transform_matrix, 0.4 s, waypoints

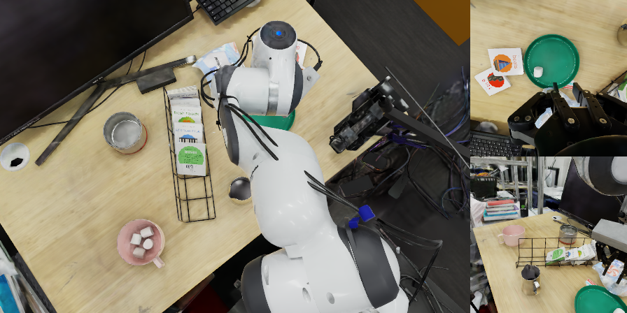R 540 -283 166, 2 1 -100, -9 100 0, 33. Camera 327 44 1170, 14 -15 -98, -71 -71 1
matrix: -0.996 -0.087 0.016 0.540 -0.087 0.996 0.005 -0.283 -0.017 0.004 -1.000 0.166; gripper: 0.033

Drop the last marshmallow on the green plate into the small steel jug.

matrix: -1.000 0.005 -0.001 0.556 0.005 1.000 -0.005 -0.335 0.001 -0.005 -1.000 0.126
